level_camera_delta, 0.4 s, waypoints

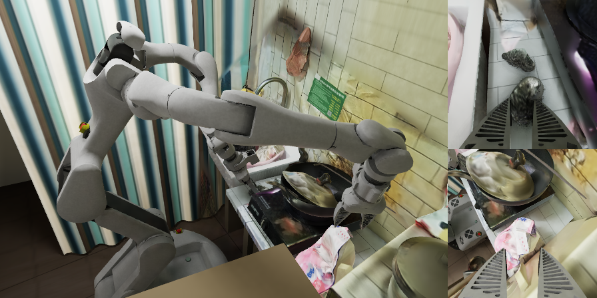R 369 715 657, 3 97 26, 99 0 -12, 65. L 148 996 1126, 49 86 12, 24 -1 -97, 42. Base. Camera 1021, 0 56 83, 100 0 0

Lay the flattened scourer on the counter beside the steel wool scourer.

R500500500500500500501 L499501502501500501495 B500500500
